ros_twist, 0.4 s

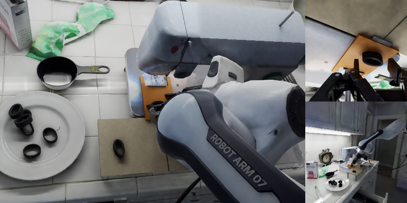R 738 -12 100, 44 27 -86, -50 87 1, 51. Camera 457 198 709, 41 -27 -87, -12 -96 25

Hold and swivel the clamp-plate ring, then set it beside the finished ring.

twist: {linear: {x: 0.000, y: 0.000, z: 0.001}, angular: {x: 0.00, y: 0.00, z: 0.00}}
gripper: {position: 0.051}
